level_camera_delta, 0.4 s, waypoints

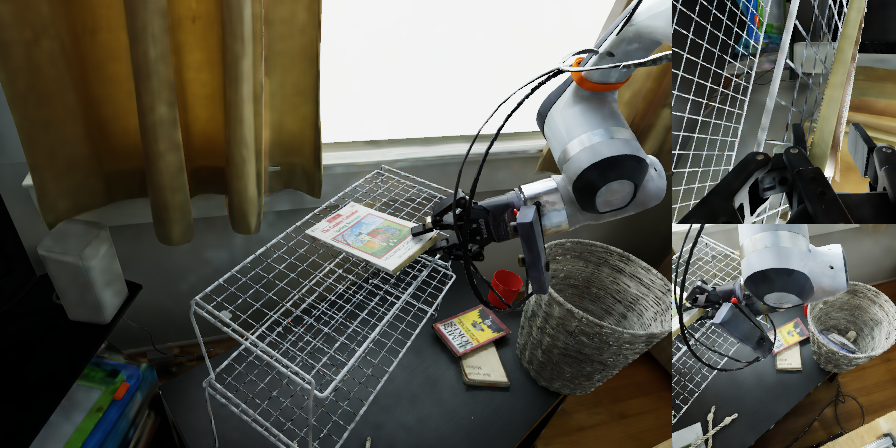R 177 450 567, -88 47 10, -46 -88 7, 37. Camera 870, 4 60 80, 100 -7 0

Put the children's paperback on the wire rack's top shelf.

R497502500502498504501
